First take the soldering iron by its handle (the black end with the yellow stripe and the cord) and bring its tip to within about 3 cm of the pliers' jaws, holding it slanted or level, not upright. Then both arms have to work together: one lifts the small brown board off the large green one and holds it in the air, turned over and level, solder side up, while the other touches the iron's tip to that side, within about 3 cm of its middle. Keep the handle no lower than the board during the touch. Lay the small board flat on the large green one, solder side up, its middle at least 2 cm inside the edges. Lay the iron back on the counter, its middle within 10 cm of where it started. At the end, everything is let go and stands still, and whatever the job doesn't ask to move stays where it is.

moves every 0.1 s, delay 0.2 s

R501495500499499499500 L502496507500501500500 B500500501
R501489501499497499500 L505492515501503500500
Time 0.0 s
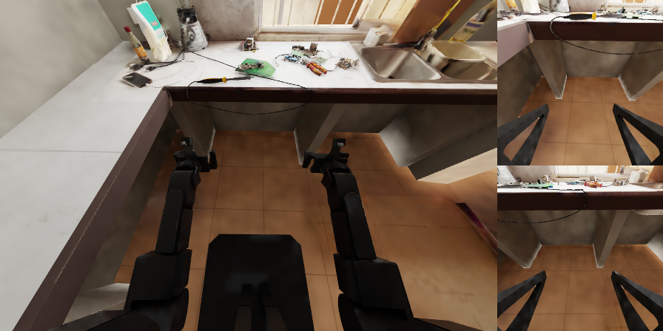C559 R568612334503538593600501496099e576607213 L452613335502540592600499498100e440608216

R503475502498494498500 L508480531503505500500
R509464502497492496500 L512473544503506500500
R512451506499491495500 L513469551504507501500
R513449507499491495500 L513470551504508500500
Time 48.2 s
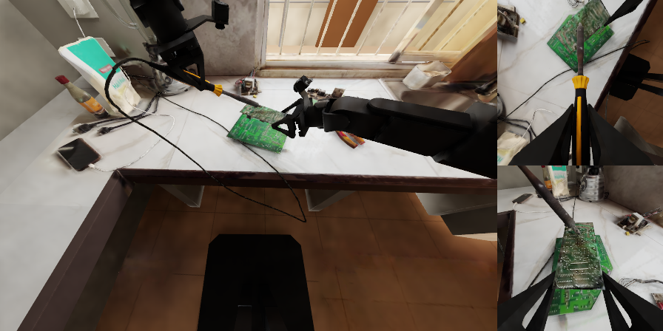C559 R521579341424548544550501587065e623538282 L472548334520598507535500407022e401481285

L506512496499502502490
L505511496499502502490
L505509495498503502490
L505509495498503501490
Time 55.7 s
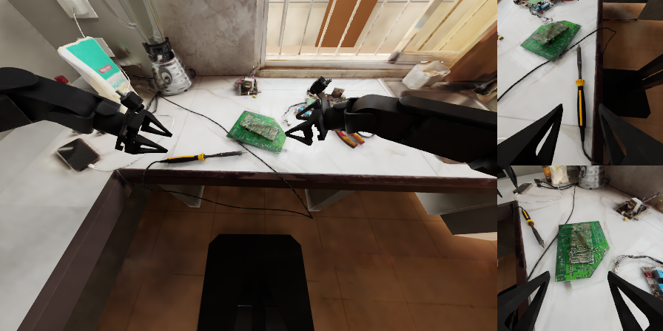C559 R534575333428557540550502586087e631534273 L441574316571570506507502400055e372510257

R505490498 L496495500
R505499496 L497498500
R505500496 L497498500
R505500496 L497498500
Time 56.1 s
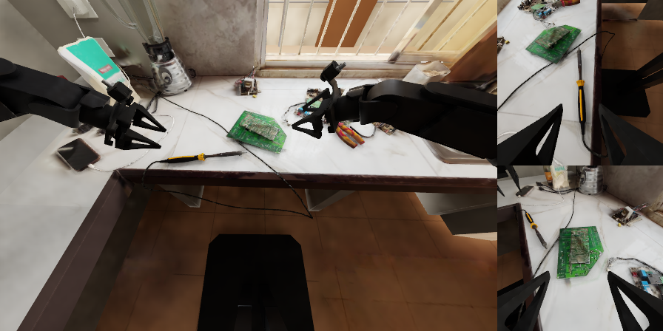C559 R535570333428556541550500587087e634531271 L441572315571570506507502400055e372509255

R505500497 L497498500
R504500498 L498498500
R502500499
hold
hold
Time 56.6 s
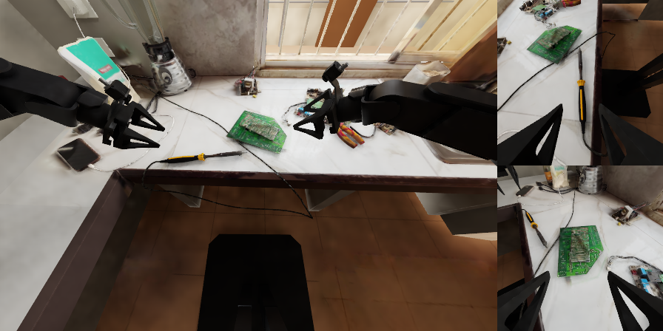C559 R536570332429557541550501586087e634531270 L440571316571570507507502400055e372509254

hold
hold
hold
hold
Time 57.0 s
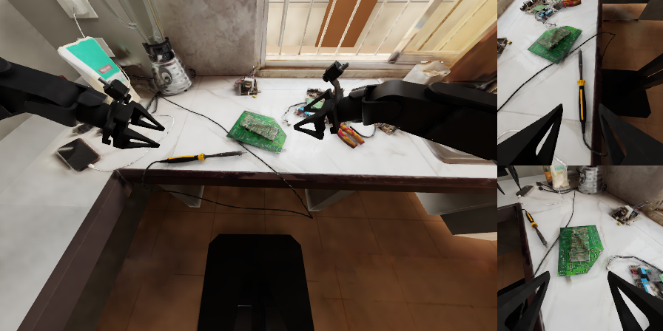C559 R536570332429557541550501586087e634531270 L440571316571570507507502400055e371509254

hold
hold
hold
hold
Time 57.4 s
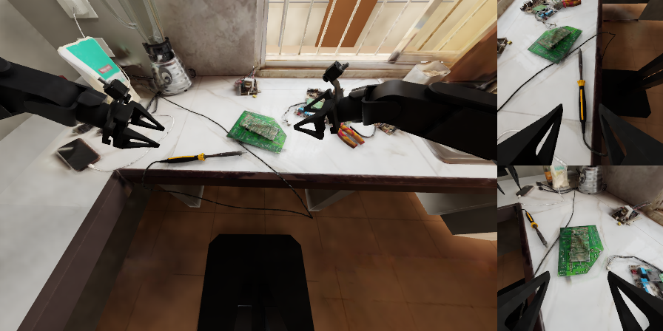C559 R536570332429557541550501586087e634531270 L440571316571570507507502400055e371509254

hold
hold
hold
hold
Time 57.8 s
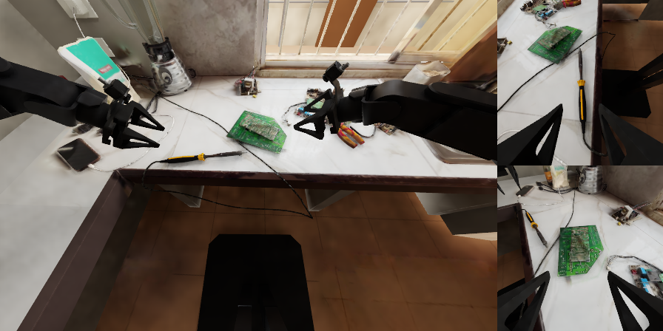C559 R536570332429557541550501586087e634531270 L440571316571570507507502400055e371509254

done
